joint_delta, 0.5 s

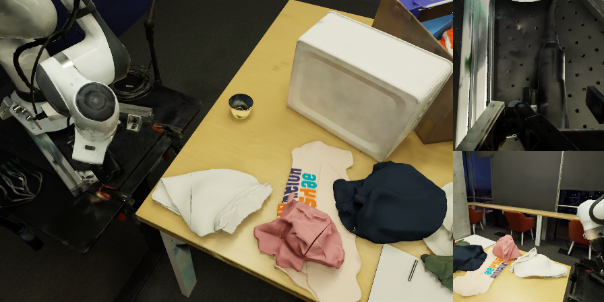R joints -68 2 53 -162 2 131 4, 209 -38 85, -50 19 -84, 34 94 1, 62. Camera 798 -373 794, -30 54 -79, 87 49 0

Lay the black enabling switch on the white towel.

R545651391475303616654501
